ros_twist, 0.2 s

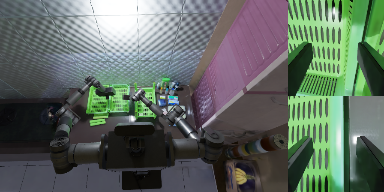R 563 85 67, 48 22 -85, -1 -97 -26, 38. L 568 254 95, 14 -18 -97, 0 98 -18, 39. Camera -132 -33 1419, 46 -2 -89, -4 -100 0

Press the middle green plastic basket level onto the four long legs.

right_twist: {linear: {x: 0.014, y: 0.013, z: -0.030}, angular: {x: 0.00, y: 0.00, z: 0.00}}
right_gripper: {position: 0.037}
left_twist: {linear: {x: 0.000, y: 0.000, z: 0.000}, angular: {x: 0.00, y: 0.00, z: 0.00}}
left_gripper: {position: 0.038}
